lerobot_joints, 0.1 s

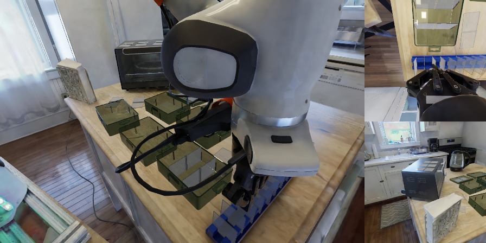R joints -35 27 -31 -117 21 138 30, 254 -537 54, 0 0 -100, 95 -32 0, 2. Camera 9 -560 384, 71 45 -54, 52 -85 -4
{"j1.pos": -34.8, "j2.pos": 27.1, "j3.pos": -30.8, "j4.pos": -117.1, "j5.pos": 21.4, "j6.pos": 138.2, "j7.pos": 30.3, "grip.pos": 2}

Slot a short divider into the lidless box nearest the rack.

{"j1.pos": -34.3, "j2.pos": 26.5, "j3.pos": -31.5, "j4.pos": -117.0, "j5.pos": 20.8, "j6.pos": 137.5, "j7.pos": 30.8, "grip.pos": 0}
